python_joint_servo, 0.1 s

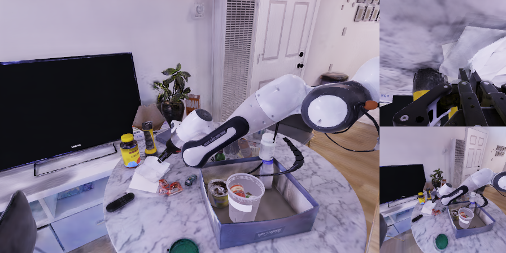R joints 5 79 12 -55 -9 174 -9, 875 199 54, 60 22 -77, -34 94 0, 9. Camera 238 598 591, 66 -61 -45, -69 -72 -3
arm.servo_j([0.090, 1.376, 0.207, -0.956, -0.151, 3.030, -0.163])
arm.gripper.move(0.009)

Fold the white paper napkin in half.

arm.servo_j([0.094, 1.374, 0.203, -0.959, -0.150, 3.032, -0.158])
arm.gripper.move(0.033)
